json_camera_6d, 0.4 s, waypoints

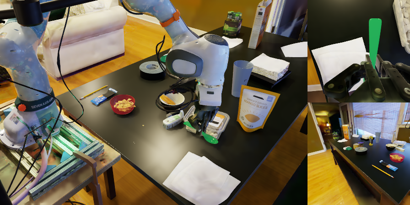R 168 102 907, -2 82 57, 78 -35 53, 16. Camera 716, 0 -82 -57
{"arm": {"position": [0.168, 0.102, 0.907], "rotation": [-0.629, -0.455, 0.630, 0.777, -0.346, 0.526], "gripper": 0.016}}

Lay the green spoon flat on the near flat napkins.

{"arm": {"position": [0.154, 0.192, 0.826], "rotation": [-0.629, -0.446, 0.637, 0.777, -0.356, 0.519], "gripper": 0.000}}
